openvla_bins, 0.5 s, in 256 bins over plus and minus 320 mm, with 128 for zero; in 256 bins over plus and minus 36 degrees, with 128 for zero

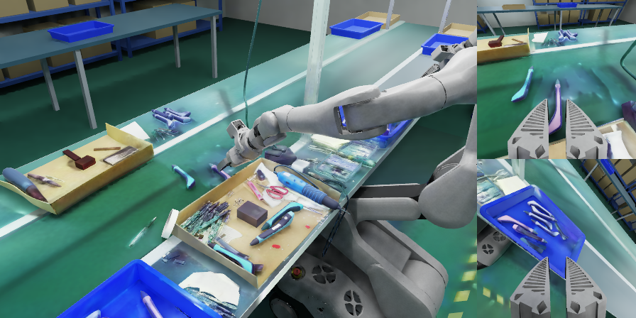R 788 -314 1626, -36 45 82, 6 -86 50, 41. L -46 25 1361, -40 34 85, 80 -32 51, 44. Camera 792, 0 -85 -53

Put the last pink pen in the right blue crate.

128 128 128 128 128 128 88 123 135 140 128 128 128 96
